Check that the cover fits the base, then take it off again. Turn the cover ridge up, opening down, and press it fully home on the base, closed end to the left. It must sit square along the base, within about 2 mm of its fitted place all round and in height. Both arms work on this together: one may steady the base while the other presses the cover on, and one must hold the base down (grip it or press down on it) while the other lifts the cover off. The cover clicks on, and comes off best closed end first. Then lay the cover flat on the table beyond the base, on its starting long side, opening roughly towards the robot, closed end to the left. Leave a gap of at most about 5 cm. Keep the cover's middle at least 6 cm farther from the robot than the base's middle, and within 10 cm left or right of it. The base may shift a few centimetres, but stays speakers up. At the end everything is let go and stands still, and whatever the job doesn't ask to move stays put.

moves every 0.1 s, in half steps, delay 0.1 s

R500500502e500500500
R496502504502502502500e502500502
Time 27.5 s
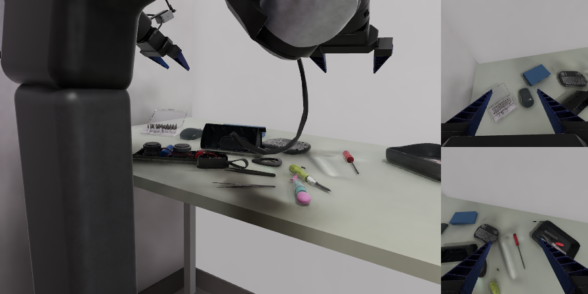C513 R575509481533557576593497462104e526484373 L469513562560558555567501426104e393508486

R492504510502502506500e504500504
R487504515502502508500e508498506
R483504519504504510500e510498508
R479506521503506512500e510498508
R475506527505506514500e511498511
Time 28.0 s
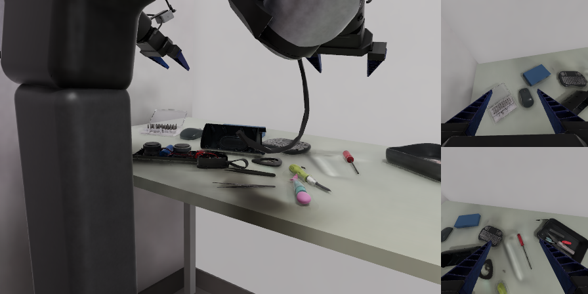C513 R572511484531558576591505459104e527484374 L469513562560558555567501426104e393508486

R470506531507506516500e513498513
R468508532505506518500e513498515
R464510534505508518500e515496517
R462512534505508520500e517494517
R456514534505508522500e515494517
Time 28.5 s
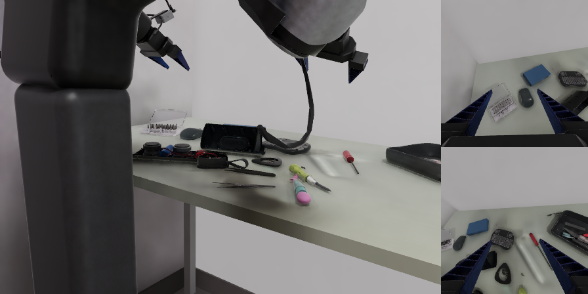C513 R564513491527558576585522452104e530483378 L469513562560558555567501426104e393508486

R458512534507510524500e517494519
R454514532505510524500e517494519
R454516530503512524500e517492519
R453516528503512526500e519492521
R451516526505512526500e517490519
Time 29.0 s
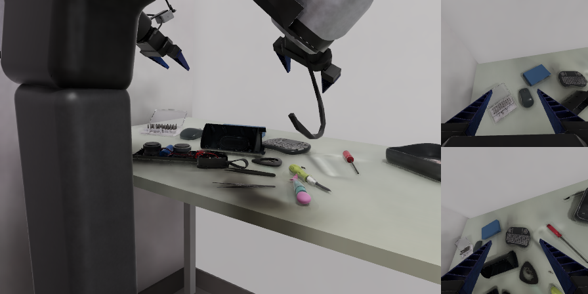C513 R553517499522561576571543445104e534482382 L469513562560558555567501426104e393508486

R451516524503514526500e517490519
R449520522501514526500e517488521
R451520518503514526500e517488519
R453520514501514526500e517488517
R453522512499514526500e517486519
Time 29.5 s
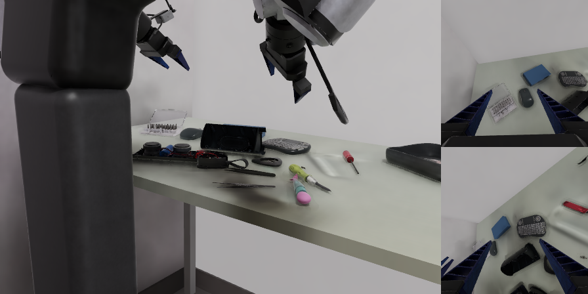C513 R541522504517564575549560437104e539479387 L469513562560558555567501426104e393508486

R455520510501514524500e517486519
R458524504499514524500e515486515
R460524500499516524500e513486517
R464520500499516522500e513486517
R464522496497514522500e513486515
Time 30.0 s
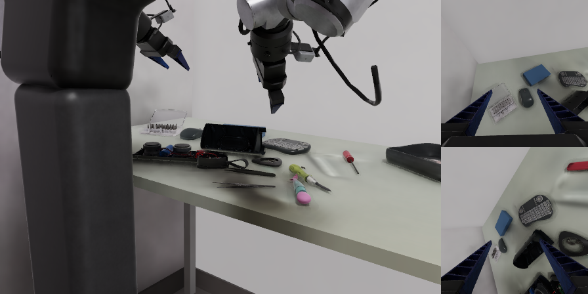C513 R531528506514568572523569431104e542476392 L469513562560558555567501426104e393508486

R468520496497514522500e513486515
R472522495497516520500e511486513
R476520493497516518500e511486511
R478520491497514518500e510486508
R481518489499512516500e510486506
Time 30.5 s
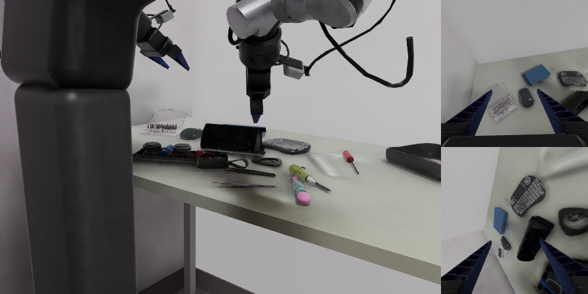C513 R523534504511572568498569428104e545473395 L469513562560558555567501426104e393508486

R485518489497512514500e508486506
R485516489497512514500e508488508
R488512491497510512500e506490506
R491512490498508510500e506492504
R492508494498508508500e504492504
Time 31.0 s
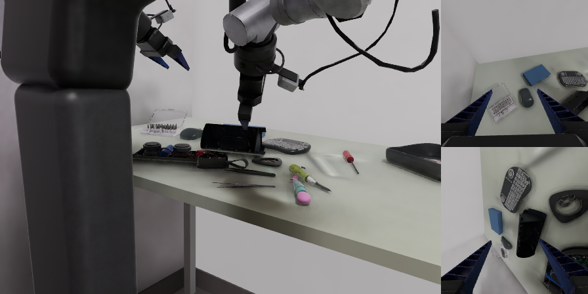C513 R520538501509575566481566427104e547470397 L469513562560558555567501426104e393508486

R492508494498506506500e504494504
R494504496e504494502
R496502496500502502500e502496500
Re502498500
hold
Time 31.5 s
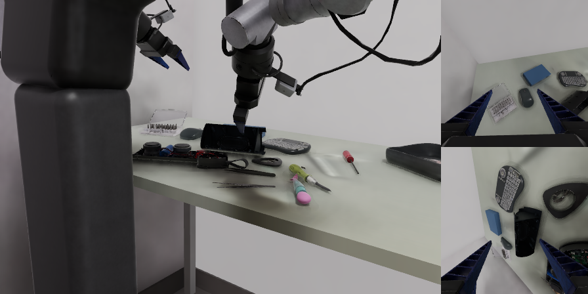C513 R519540500509576564475564428104e548469398 L469513562560558555567501426104e393508486

hold
hold
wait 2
R502510508500500500460
R503520516500500500460
R507530524500500500460 Le469492523
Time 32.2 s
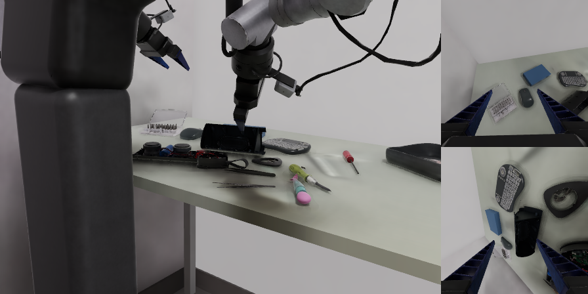C513 R519541501508576565475565428081e548469398 L469513562560558555567501426104e393508486

R509536526500500500460 Le458488530
R509534524500500500460
R507530522498502500475
R507524520498502498491 Le467488526
R505522516 Le460484532
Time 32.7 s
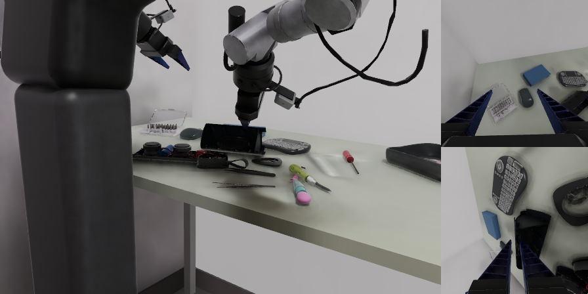C513 R520548508508576565475565428019e545474403 L469513562560558555567500426104e389507489

R506518510
R504514510
R504508506500500500481
R502506502500500500481 Le483492513
R502504500500500500493 Le485494511
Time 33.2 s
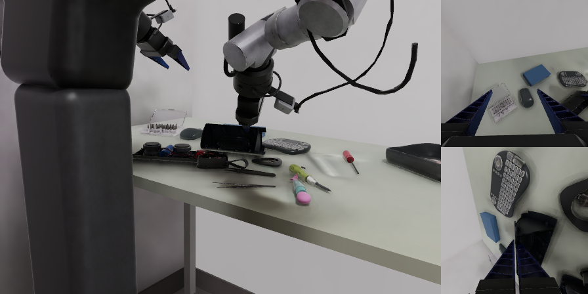C513 R520551510509576565475565428005e544476406 L469513562560558555567501426104e385505492

hold
hold
hold
hold
hold
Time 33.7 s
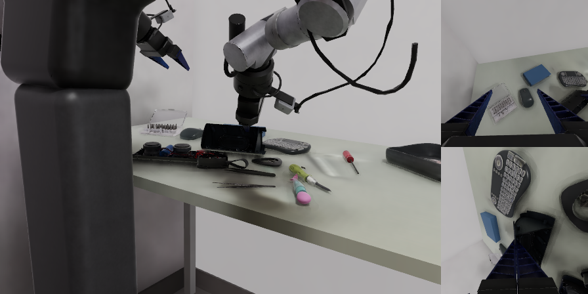C513 R520551510509576565475565428003e545476406 L469513562560558555567501426104e384505493

R500484494
R501466488
R499446488506496500497
R496436494510492498497
R496440500518486497497 L509496482490506494500e487492513
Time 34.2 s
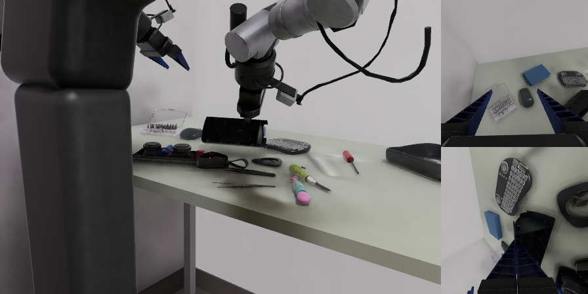C513 R521544508508575566477566428003e546472403 L469513562560558555567501426104e383504494

R496444506526480497497 L520494465479514487500e485490517
R500452504528480495497 L520490465477516485500
R500452506530478495497 L518488467477514485500
R498454508530476495497 L518488465477514485500
R508456508530478493497 L520490465477514485500
